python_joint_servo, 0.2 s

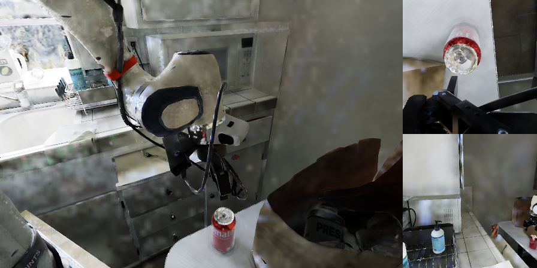R joints -12 -1 -24 -155 -9 163 18, 362 -253 187, 10 -10 -99, 72 69 0, 87. Camera 1 -410 576, 76 42 -50, 47 -88 -3
arm.servo_j([-0.203, -0.016, -0.416, -2.710, -0.156, 2.838, 0.322])
arm.gripper.move(0.087)

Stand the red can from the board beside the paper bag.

arm.servo_j([-0.136, -0.091, -0.365, -2.574, -0.169, 2.588, 0.372])
